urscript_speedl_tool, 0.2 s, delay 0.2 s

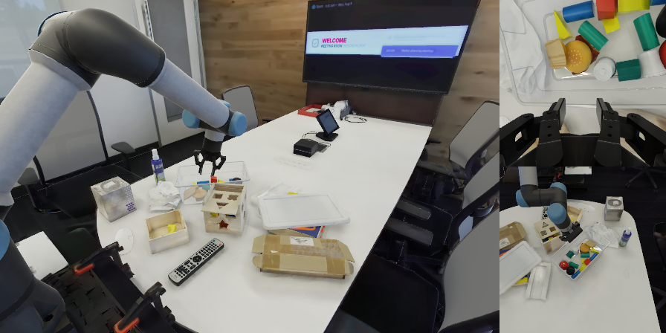R -188 488 910, -27 96 -4, 96 27 5, 38. Camera 651, 0 46 89, 100 1 0

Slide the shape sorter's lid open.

speedl(in_tool([-0.072, 0.095, -0.016, -0.23, 0.06, 0.18]), a=5)
rq_move(142)
